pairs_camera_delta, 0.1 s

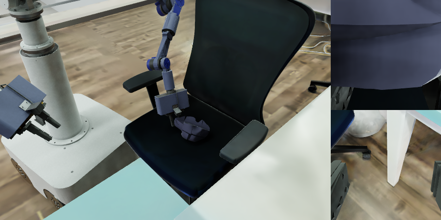R -301 54 681, 70 61 37, -15 63 -76, 41. L 50 60 1227, 17 94 31, -90 28 -33, 30. Camera 1353, 0 -77 -64

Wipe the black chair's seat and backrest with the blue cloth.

R: position x=+0 y=+0 z=+0 grip=+1 | L: rotation rx=-0.1 ry=+0.0 rz=+0.0 grip=-1
